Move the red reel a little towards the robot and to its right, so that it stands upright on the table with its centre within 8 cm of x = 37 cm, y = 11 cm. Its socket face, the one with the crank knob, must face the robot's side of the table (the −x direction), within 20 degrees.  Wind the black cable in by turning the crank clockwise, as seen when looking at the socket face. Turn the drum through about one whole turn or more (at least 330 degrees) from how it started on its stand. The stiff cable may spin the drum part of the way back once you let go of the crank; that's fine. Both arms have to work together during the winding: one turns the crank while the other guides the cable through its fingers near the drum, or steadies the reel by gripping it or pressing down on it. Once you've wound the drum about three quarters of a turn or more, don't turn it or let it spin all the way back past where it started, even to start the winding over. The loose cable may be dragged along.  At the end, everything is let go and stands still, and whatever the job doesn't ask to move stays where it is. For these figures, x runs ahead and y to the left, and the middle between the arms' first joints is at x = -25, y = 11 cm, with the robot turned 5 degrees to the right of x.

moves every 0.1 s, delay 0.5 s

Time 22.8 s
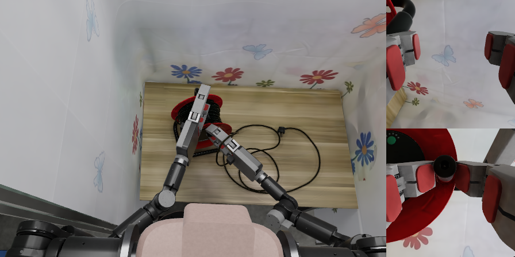C570 R519815364431511572493401508021e619767252 L510784384531515594500401516102e435764246

R501501501
R500500500
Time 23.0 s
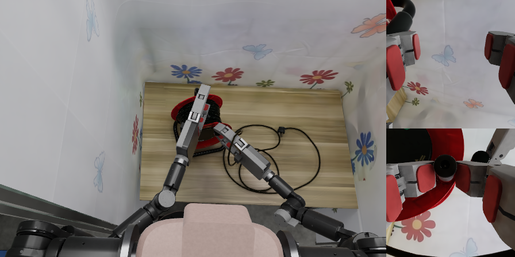C570 R526819366432510573493401508021e622766255 L510784384531515594500401516102e435764246

hold
hold
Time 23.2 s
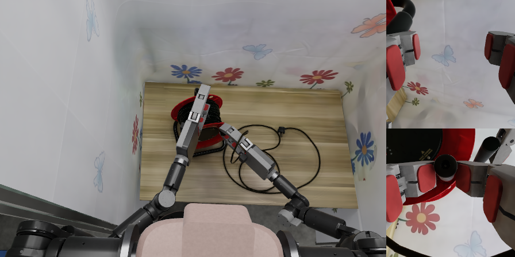C570 R529821367433511573492401508021e622766256 L510784384531515594500401516102e435764246

R501500501500500500521
R500500500500500500521
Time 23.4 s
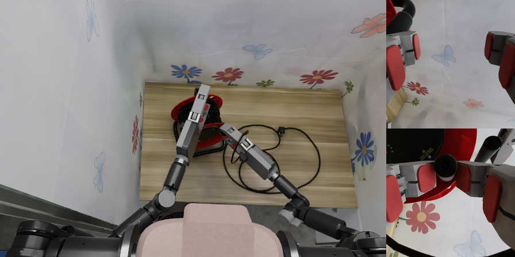C570 R530821367433511574492401508021e622766255 L510784384531515594500401516102e435764246

R500500500500500500508
hold
